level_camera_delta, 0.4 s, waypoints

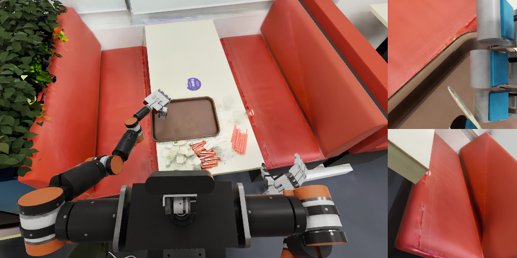R 450 1079 390, -1 63 78, -100 3 -4, 142, tips -102 -34 149, -164 -200 127, -135 -219 125, -105 -237 123. L -190 1117 762, -32 95 4, 7 -2 100, 0, tips -98 78 127, -80 85 111, -49 89 93, -24 103 81. Camera 1142, 1 87 50, 100 -2 0

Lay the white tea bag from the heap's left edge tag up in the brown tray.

Ri500500500 L501502503500499499509t499496504i496506507m491516522r494513523
